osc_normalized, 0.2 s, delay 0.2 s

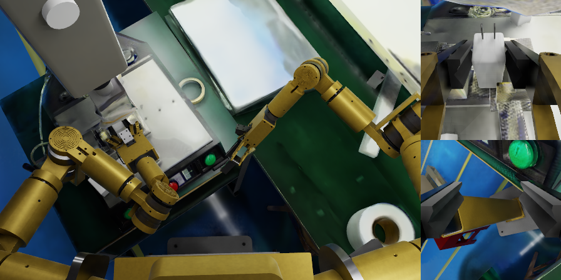R 320 -58 189, -37 52 -77, 79 -27 -56, 61. L 426 269 257, 67 45 -59, 54 -84 -3, 33. Camera 12 3 1337, 32 -1 -95, -3 -100 0

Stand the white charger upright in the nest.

[0.000, 0.000, 0.000, 0.000, 0.000, 0.000, -0.37, 0.013, -0.016, -0.031, 0.000, 0.000, 0.000, 1.00]
